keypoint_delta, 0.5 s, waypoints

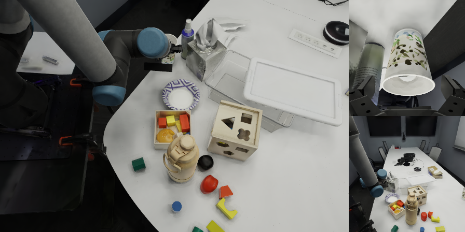R -39 652 617, 7 76 65, -99 1 10, 79. Camera 791, 0 89 45, 100 0 0

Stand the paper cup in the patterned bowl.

R505563551504501500495501501
